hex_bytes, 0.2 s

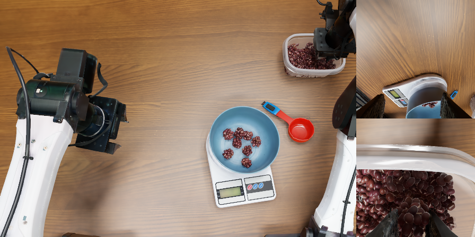R 386 854 474, 2 100 4, 100 -2 -4, 20. L -133 703 212, 29 95 9, 21 -15 97, 48. Camera 912, -1 95 33, 100 1 0

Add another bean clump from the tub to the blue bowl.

7CC7AB7AB804827809E9D800800800800800800758
